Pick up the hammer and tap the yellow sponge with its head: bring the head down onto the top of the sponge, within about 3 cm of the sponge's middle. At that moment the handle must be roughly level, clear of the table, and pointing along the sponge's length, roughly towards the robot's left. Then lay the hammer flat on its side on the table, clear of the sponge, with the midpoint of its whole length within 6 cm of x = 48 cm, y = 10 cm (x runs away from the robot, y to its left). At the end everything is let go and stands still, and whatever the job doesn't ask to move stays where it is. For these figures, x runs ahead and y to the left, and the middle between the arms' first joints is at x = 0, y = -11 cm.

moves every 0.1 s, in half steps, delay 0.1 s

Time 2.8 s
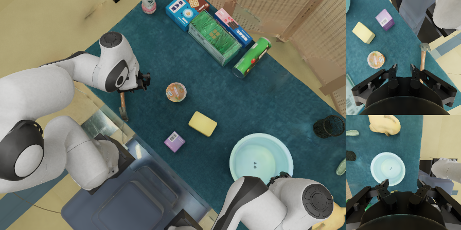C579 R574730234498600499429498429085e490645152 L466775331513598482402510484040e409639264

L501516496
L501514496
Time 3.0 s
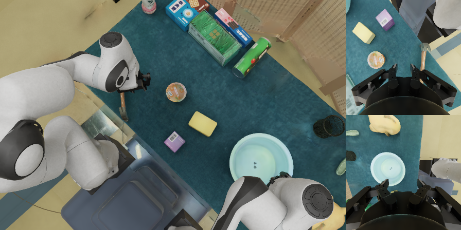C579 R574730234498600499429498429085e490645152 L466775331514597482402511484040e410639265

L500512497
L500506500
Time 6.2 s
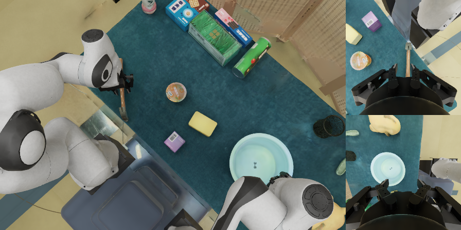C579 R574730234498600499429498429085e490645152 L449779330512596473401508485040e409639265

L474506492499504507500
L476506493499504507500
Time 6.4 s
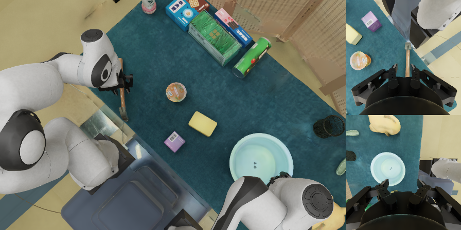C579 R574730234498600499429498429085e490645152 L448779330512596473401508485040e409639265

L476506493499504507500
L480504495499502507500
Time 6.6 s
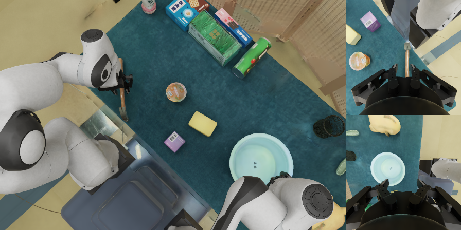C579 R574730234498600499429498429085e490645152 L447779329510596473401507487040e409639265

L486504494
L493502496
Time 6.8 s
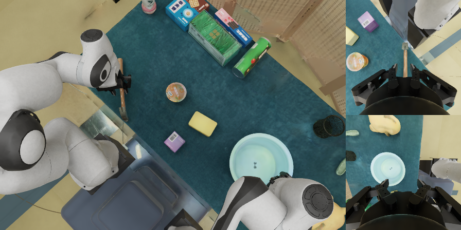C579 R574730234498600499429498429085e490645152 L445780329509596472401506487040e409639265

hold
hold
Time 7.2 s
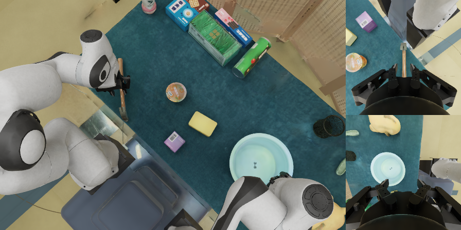C579 R574730234498600499429498429085e490645152 L445780329509596472401505487040e409639265

hold
hold
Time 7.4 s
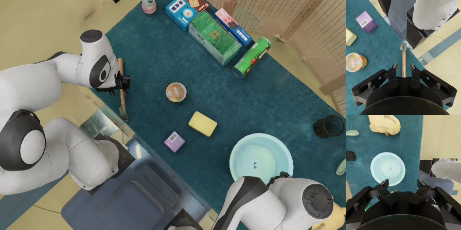C579 R574730234498600499429498429085e490645152 L445780329508596472401505487040e409639264

hold
hold
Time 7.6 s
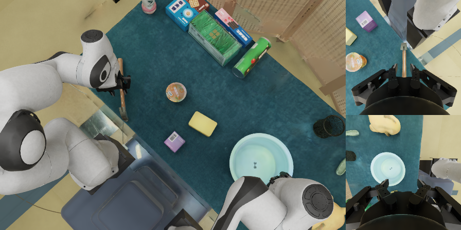C579 R574730234498600499429498429085e490645152 L445780329508596472401505487040e409639264

hold
hold
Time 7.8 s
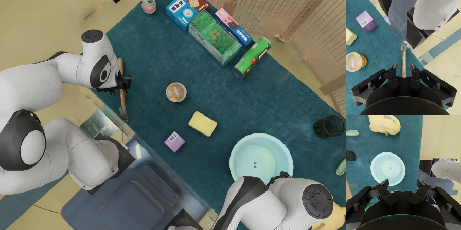C579 R574730234498600499429498429085e490645152 L445780328508596472401504487040e409639265

L501520496
L501538490501498499500
L501562484
L504578482
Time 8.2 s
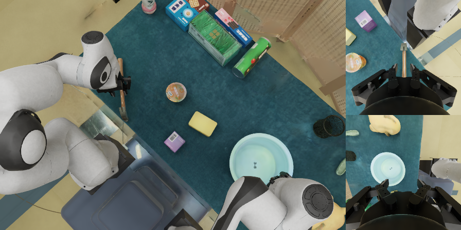C579 R574730234498600499429498429085e490645152 L445782327508596473401504486040e410639266

L504572484
L506566489
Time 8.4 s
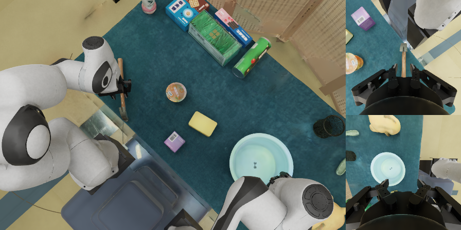C579 R574730234498600499429498429085e490645152 L446787325509596473401505485040e413638269

L504558496
L503550500
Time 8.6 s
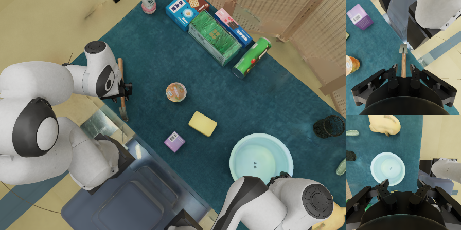C579 R574730234498600499429498429085e490645152 L446791324509596473401504485040e417638273

L501542501
L500536503
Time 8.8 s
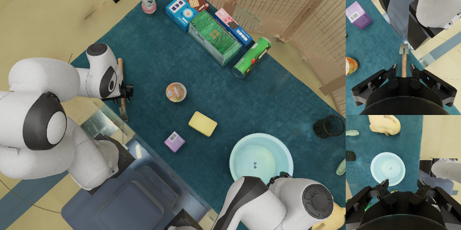C579 R574730234498600499429498429085e490645152 L446794323509596472401504485040e420638277

L499532504
L500530506
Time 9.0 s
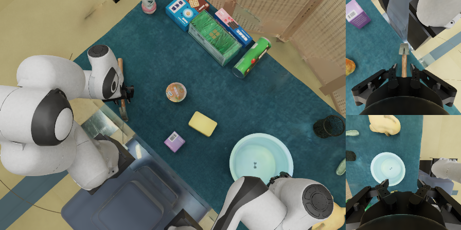C579 R574730234498600499429498429085e490645152 L447796322509596472401504485040e423639279

L497530506
L496524507
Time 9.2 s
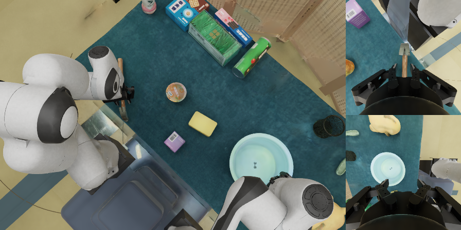C579 R574730234498600499429498429085e490645152 L447797322509595472401505485040e425639280

L494522509
L496520510
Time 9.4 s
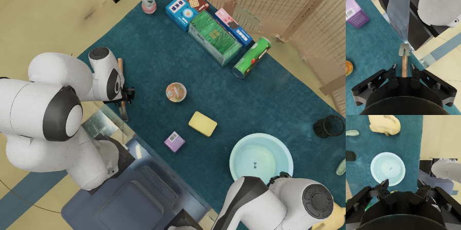C579 R574730234498600499429498429085e490645152 L447798321509595472401505485040e427639281

L497516511
L497514511
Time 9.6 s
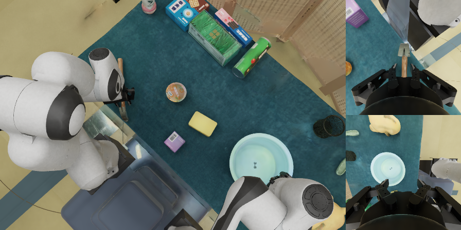C579 R574730234498600499429498429085e490645152 L447799321509595471401505485040e428639282

L497512514
L497510514
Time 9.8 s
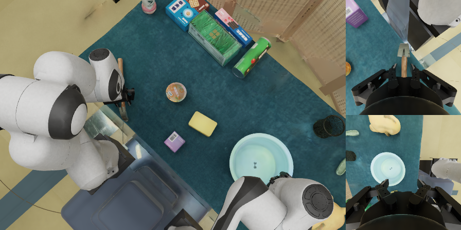C579 R574730234498600499429498429085e490645152 L447799321509595471401505485040e429639282

L499508516
L499508516
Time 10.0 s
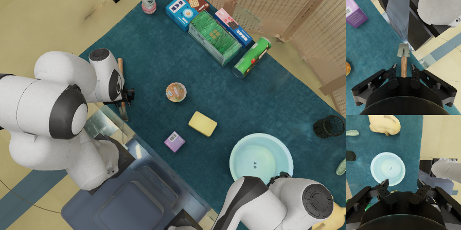C579 R574730234498600499429498429085e490645152 L447800321509596472401505485040e429639283

L499508513504502501460
L496506510503500500460
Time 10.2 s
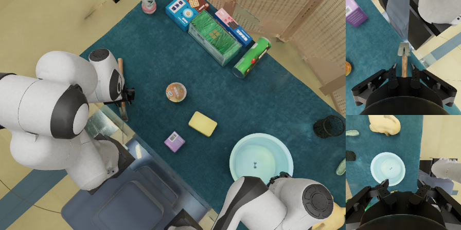C579 R574730234498600499429498429085e490645152 L447800322509596473401505485038e430640283

L497504506501500501461
L497500503500500500477
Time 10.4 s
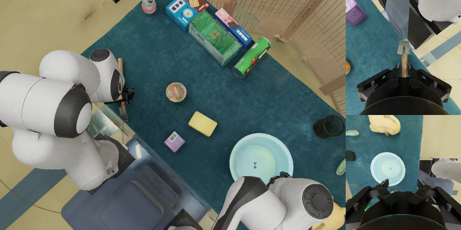C579 R574730234498600499429498429085e490645152 L447801323509596473401505486015e431640284

L500498503500498500485
L501498501501498499486
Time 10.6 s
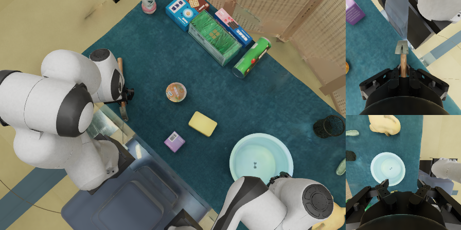C579 R574730234498600499429498429085e490645152 L446801323508596473401504486013e432640284

L504496501500498497487
L506496500500500497487
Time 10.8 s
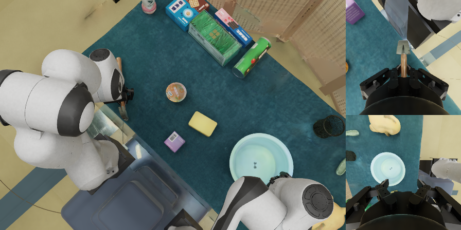C579 R574730234498600499429498429085e490645152 L446801323508596474401504485005e432640284

L504496499500500497495
L504496499
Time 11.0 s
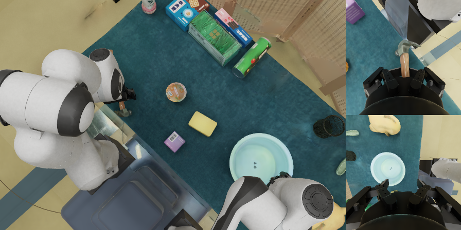C579 R574730234498600499429498429085e490645152 L446801323508596474401504486001e432640284

L504496496
L500500500500500500500
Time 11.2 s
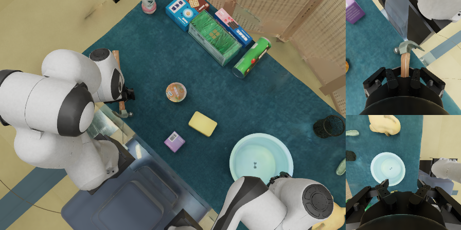C579 R574730234498600499429498429085e490645152 L446801323508596474401504486000e432640284

hold
hold
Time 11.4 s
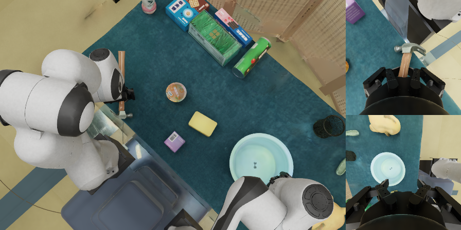C579 R574730234498600499429498429085e490645152 L446801323508596474401504486000e432640284

hold
hold
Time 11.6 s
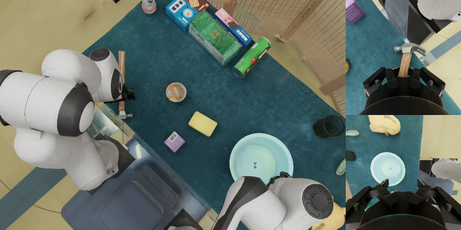C579 R574730234498600499429498429085e490645152 L446801323508596474401504486000e432640284

L500502506
L500504511501502501500
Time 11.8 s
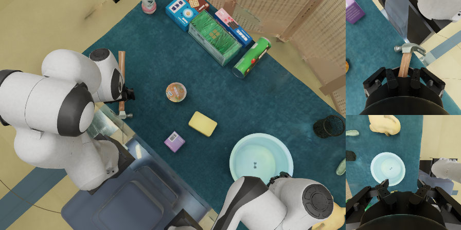C579 R574730234498600499429498429085e490645152 L446801323508596474401505485000e432640284

L499506516
L496510518504504504500
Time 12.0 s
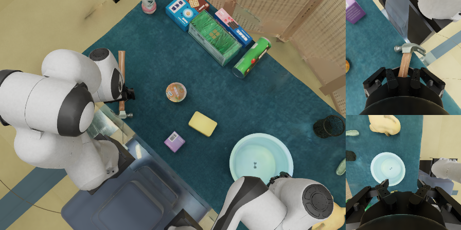C579 R574730234498600499429498429085e490645152 L446801324509596474401506486000e432640284

L495512520504504507500
L493514521504504507500
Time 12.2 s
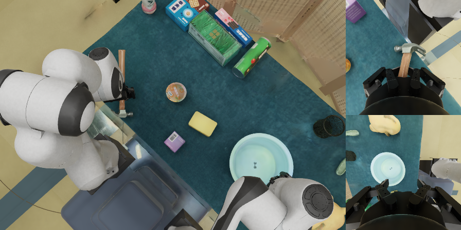C579 R574730234498600499429498429085e490645152 L446801325509596475401506486000e433640285

L495514517503504508500
L495516520504504507500
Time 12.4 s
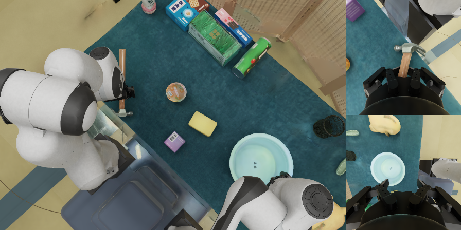C579 R574730234498600499429498429085e490645152 L446801327508597476401505487000e434641285

L495516520504504507500
L493516521506506508500
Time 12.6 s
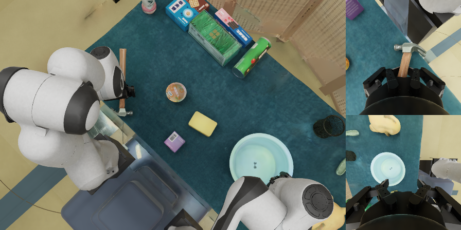C579 R574730234498600499429498429085e490645152 L446802328508597477401505487000e436641286

L493516518503506508500
L495516520503504508500
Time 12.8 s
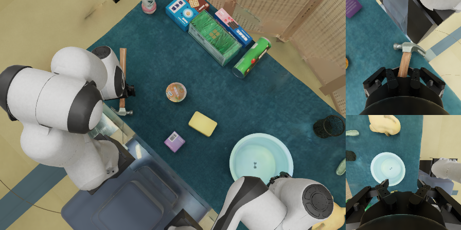C579 R574730234498600499429498429085e490645152 L446802329507597478401504489000e437641287

L493516521504504507500
L493516524504504507500
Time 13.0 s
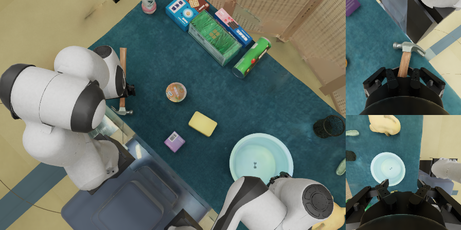C579 R574730234498600499429498429085e490645152 L446803330506597478401504489000e439642288

L493514521504504507500
L493514521504504507500
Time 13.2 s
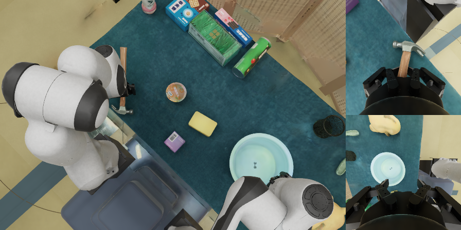C579 R574730234498600499429498429085e490645152 L446803331505598479401503490000e440642288

L492516523504504507500
L492514520504504507500
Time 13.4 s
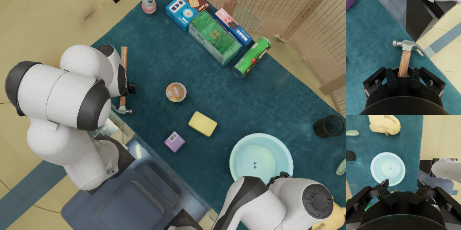C579 R574730234498600499429498429085e490645152 L446804332504598480400503491000e441643289

L492514514503502506514
L490512510503502506507
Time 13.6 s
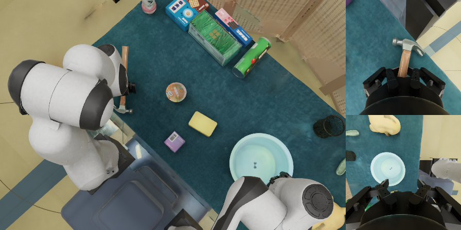C579 R574730234498600499429498429085e490645152 L446804333503598480400502491001e442643289

L493510507501502504505
L492508503501500504494
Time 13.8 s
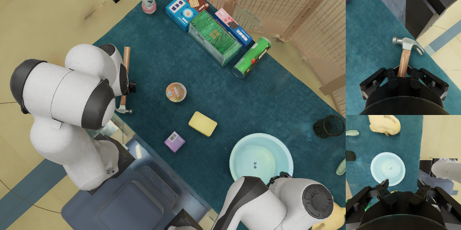C579 R574730234498600499429498429085e490645152 L446804334503598481400501492007e443643290

L493508504
L493506504
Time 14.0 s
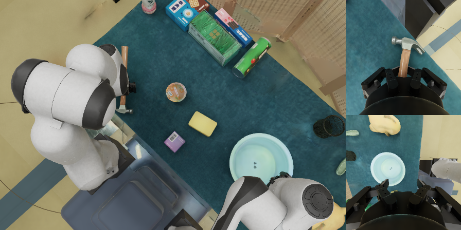C579 R574730234498600499429498429085e490645152 L446805334502598481400501492006e443644290

L494506503
L496504501
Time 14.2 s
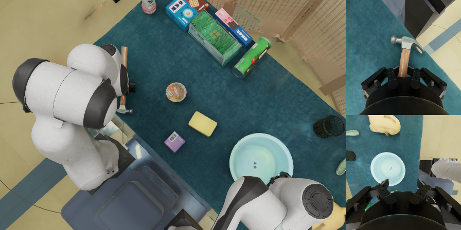C579 R574730234498600499429498429085e490645152 L445805334502598481400500492006e444644290

hold
hold
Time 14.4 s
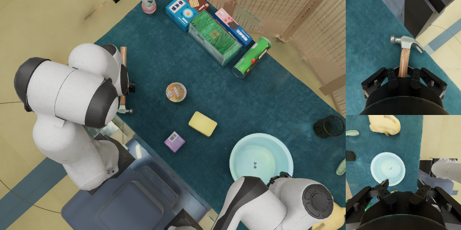C579 R574730234498600499429498429085e490645152 L445806334501598481400500492006e444644291

hold
L501498499500500500506
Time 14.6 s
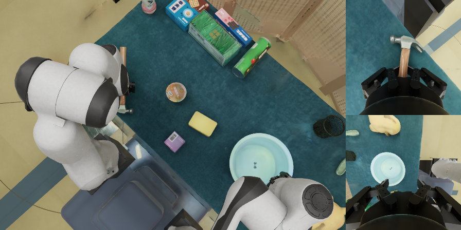C579 R574730234498600499429498429085e490645152 L445806334501598481400500492006e445644291

L501498499500500500506
L501498499500500500506
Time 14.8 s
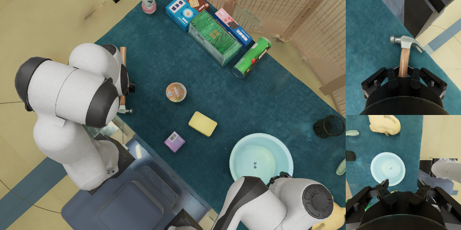C579 R574730234498600499429498429085e490645152 L445806334501598481400500492012e445644291

hold
hold
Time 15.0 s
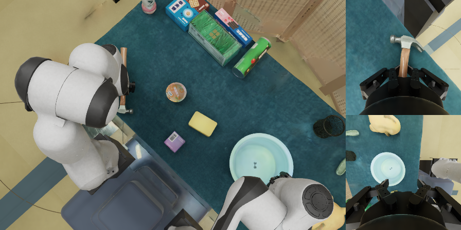C579 R574730234498600499429498429085e490645152 L445806334501598481400500492013e445644291

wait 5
L501498499499500499506
L501498499499500499506
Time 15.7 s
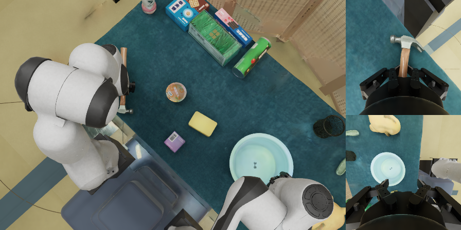C579 R574730234498600499429498429085e490645152 L445806334501598481400500492013e445644291

L501498499499500499506
L500500500
